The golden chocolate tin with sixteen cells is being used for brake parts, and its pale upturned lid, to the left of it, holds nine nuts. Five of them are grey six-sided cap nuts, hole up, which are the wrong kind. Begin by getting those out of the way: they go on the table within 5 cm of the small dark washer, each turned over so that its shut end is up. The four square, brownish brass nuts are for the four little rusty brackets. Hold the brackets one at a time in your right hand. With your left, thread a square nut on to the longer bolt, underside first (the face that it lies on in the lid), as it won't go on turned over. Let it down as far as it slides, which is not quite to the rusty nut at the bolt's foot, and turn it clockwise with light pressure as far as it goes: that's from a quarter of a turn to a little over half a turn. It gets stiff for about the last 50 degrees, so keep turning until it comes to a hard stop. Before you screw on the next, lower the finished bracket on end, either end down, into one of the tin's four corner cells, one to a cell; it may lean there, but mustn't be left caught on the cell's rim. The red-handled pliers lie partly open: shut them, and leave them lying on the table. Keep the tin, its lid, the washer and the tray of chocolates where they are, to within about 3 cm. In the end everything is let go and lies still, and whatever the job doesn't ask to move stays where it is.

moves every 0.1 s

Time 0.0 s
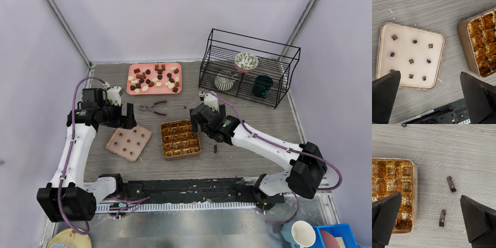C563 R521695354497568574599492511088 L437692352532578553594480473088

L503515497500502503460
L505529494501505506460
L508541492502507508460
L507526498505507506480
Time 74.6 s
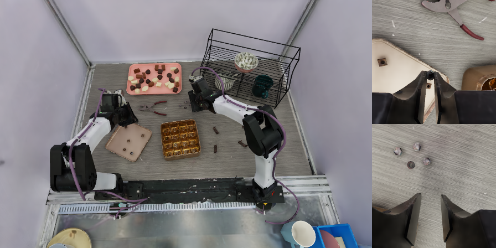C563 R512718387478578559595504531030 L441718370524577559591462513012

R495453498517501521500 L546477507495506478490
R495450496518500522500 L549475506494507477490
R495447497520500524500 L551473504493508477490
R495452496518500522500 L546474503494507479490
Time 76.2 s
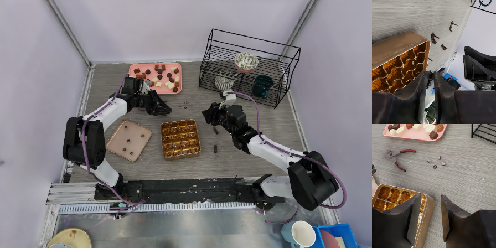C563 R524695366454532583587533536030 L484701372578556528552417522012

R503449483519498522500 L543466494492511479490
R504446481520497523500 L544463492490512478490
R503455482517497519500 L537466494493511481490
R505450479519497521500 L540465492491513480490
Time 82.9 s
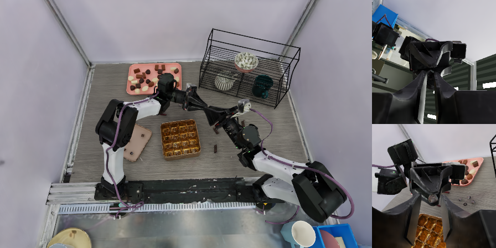C563 R523674358449483584570549552030 L522679362597504477516416552012

R501502502
R501503503
R501503503
R501502502
hold
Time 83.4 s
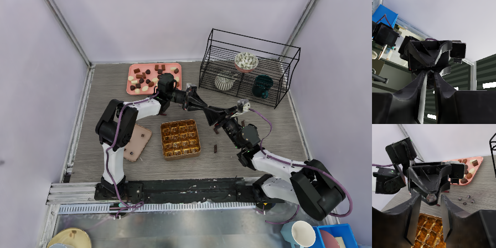C563 R523675358449483585570549552030 L522679362597504477516416552012

hold
hold
hold
hold
R501501500500500499470
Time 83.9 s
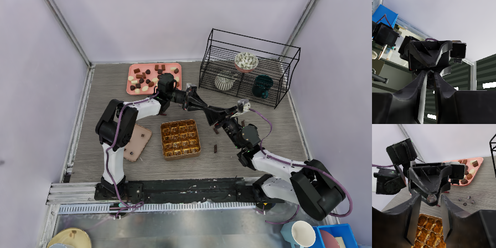C563 R523675358449483585570549552025 L522679362597504477516416552012

R501501500500500499470
R501501500500500499481
R500500500500500500488
R500500500500500500488
R500500500500500500488
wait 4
L500500501500499500519
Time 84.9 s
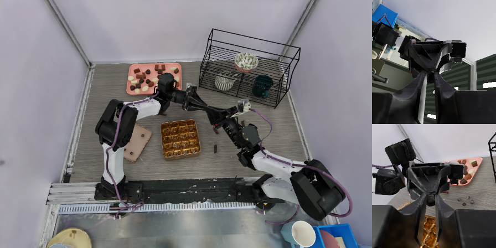C563 R523675359450483585570549552013 L522679362597504477516416552012

L500500501500500500519
L500500501500500500517
hold
hold
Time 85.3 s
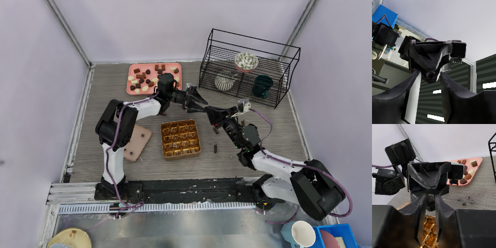C563 R523675359450483585570549552013 L522679362597504478516416552029

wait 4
R508497492 L496501504
R515494485 L492503508
R508505493495500494490 L481506507508498503500
R495525503488499488490 L471509504515496506500
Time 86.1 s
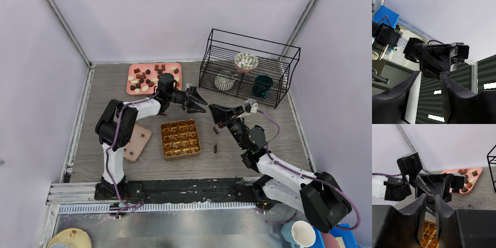C563 R527668356451477584570548553013 L521680362597506478517415550029

R481550516479498480490 L462510501521495509500
R475556523476498477490 L458508499526494510500
R476552521477498477490 L458514496526495512500
R476544517480498478490 L460523494525495514500
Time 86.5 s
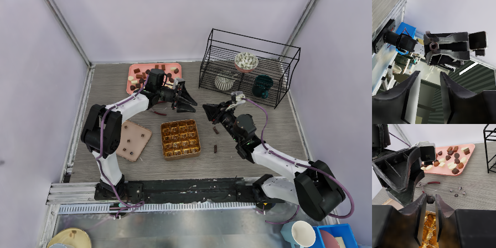C563 R520678364449502586578544545013 L510679362598517487521407529029

R477544516480499478490 L459529493524496516500
R478547516479499477490 L458530492524496517500
R481548516479500477490 L456532489523497518500
R483547516480501477490 L455533487522497519500
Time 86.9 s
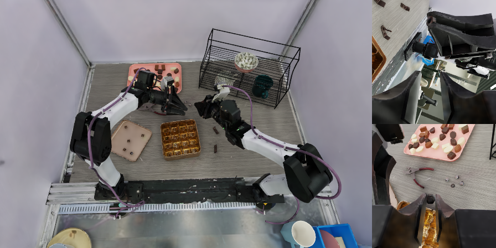C563 R512687372449526582584537540013 L499684360595532498533406506029

R484547514480501477490 L455534487522498520500
R484546513480500476490 L454534487521499520500
R485545513480500476490 L454533487521500521500
R486545512480500476490 L453534486520500521500
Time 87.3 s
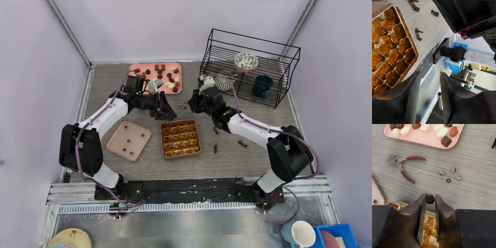C563 R504695380455547576589528535013 L487691356588547510548413486029

R487546510480501476490 L453534484520501522500
R488546508480500475490 L452535483519502522500
R495537500484501480490 L464528489513502517500
R498535498484500481490 L464528489512503517500
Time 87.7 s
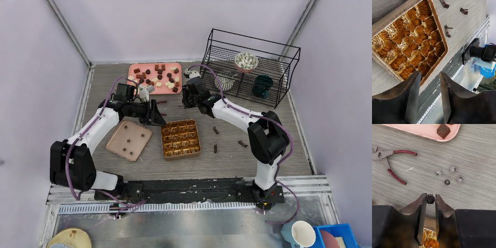C563 R498704387464564567593518532013 L476697352579558520562427470029

R499534498484501481490 L462530487512503519500
R498526499488500484490 L468527487509502516500
R497528498488500484490 L465526485510503517500
R500530493487500483490 L463526486511504518500
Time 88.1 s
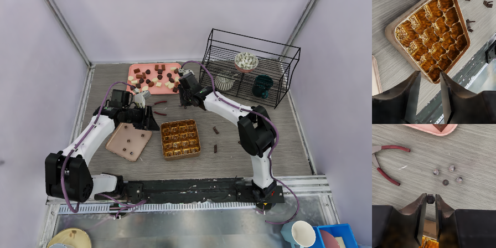C563 R495709391471574561594512531013 L468702349570566527570442459029

R499523495490500485490 L467526487508503515500
R500524495490500486490 L464528483508503517500
R503527491489500485490 L463527482509504518500
R503522492491500487490 L467526484506504516500
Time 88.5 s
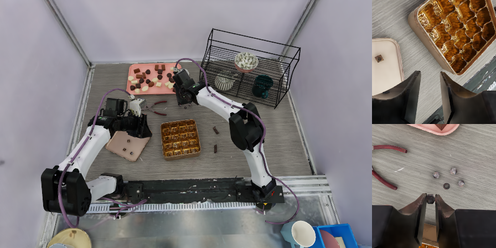C563 R492713394476580555595507530013 L458707345561571534577458451029

R503527491491500487490 L465526482507505518500
R506532488491500487490 L463527481507505519500
R505528489492500489490 L467527481505505517500
R506531489494500490490 L465526479505505518500
